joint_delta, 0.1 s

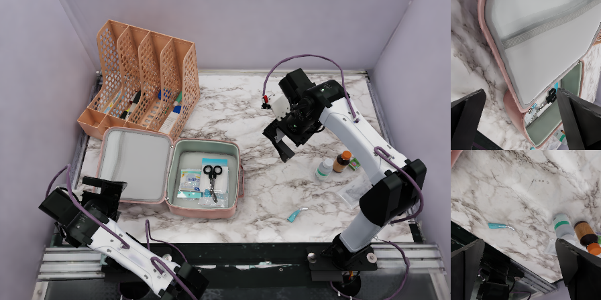R joints 28 96 97 -77 -4 -18, 278 -151 207, 17 18 -97, 73 -69 0, 86. L joints 57 30 35 -63 33 -29, 146 345 145, 68 9 -72, 72 -26 65, 88. Camera -172 50 968, 50 -1 -87, -1 -100 1

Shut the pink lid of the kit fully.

R500500500500500500501 L488508459558541500501
